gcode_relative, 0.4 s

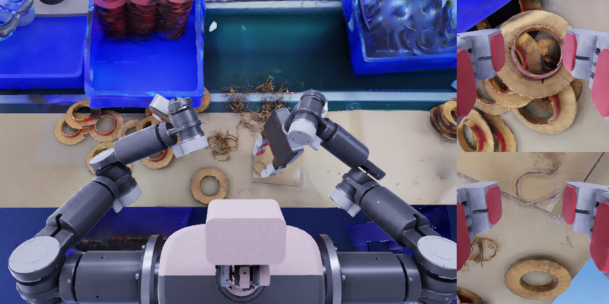R 384 -94 50, -5 21 -98, -96 -29 -2, 68. L 517 222 99, 34 21 -92, -43 -83 -35, 66. Camera -12 22 1194, 36 0 -93, 0 -100 0

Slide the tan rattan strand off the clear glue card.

T1 G91 G1 X-0.1 Y-1.1 Z-2.3 A-0.2 B0.0 C0.1 S68.7
T2 G91 G1 X-0.2 Y0.8 Z1.2 A0.1 B-0.1 C0.0 S71.7
